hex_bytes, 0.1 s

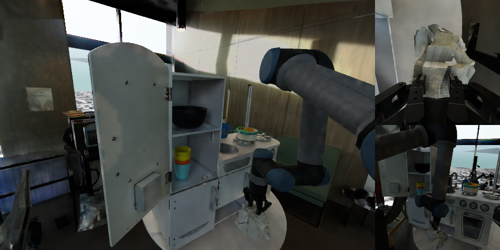R 335 553 604, 0 100 0, 51 -1 -86, 30. Camera 776, 1 24 97, 100 -3 0

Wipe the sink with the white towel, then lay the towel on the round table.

7EC7CF919800800800C2C
